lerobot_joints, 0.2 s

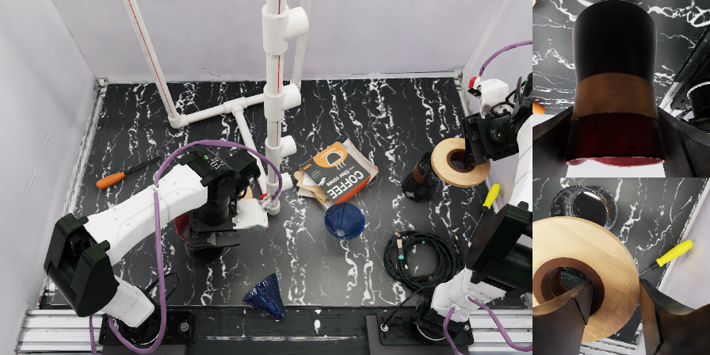R joints -25 92 90 -66 -19 -39, 329 -419 218, 47 13 -87, 32 -95 4, 41. L joints -44 87 72 -80 -6 40, 179 187 150, 2 12 -99, -99 -12 -3, 69. Camera -171 20 976, 50 2 -86, 1 -100 -2
{"right_j1.pos": -24.6, "right_j2.pos": 92.4, "right_j3.pos": 90.4, "right_j4.pos": -65.9, "right_j5.pos": -18.5, "right_j6.pos": -39.5, "right_grip.pos": 46, "left_j1.pos": -44.0, "left_j2.pos": 87.1, "left_j3.pos": 72.2, "left_j4.pos": -80.1, "left_j5.pos": -5.7, "left_j6.pos": 39.7, "left_grip.pos": 76}

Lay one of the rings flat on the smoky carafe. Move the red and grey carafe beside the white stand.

{"right_j1.pos": -25.2, "right_j2.pos": 93.3, "right_j3.pos": 90.5, "right_j4.pos": -67.0, "right_j5.pos": -21.3, "right_j6.pos": -41.1, "right_grip.pos": 28, "left_j1.pos": -40.2, "left_j2.pos": 86.1, "left_j3.pos": 72.2, "left_j4.pos": -82.0, "left_j5.pos": -3.5, "left_j6.pos": 28.6, "left_grip.pos": 64}
